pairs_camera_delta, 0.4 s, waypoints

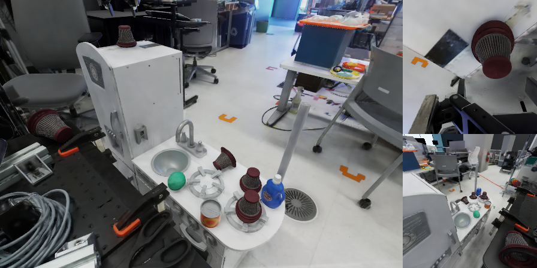R -295 -455 775, -2 49 87, -100 -1 -2, 78. Camera 595, 3 -81 -59

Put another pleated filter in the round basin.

position x=+96 y=+90 z=-119 rotation rx=+7.8 ry=+1.0 rz=+4.2 grip=+1
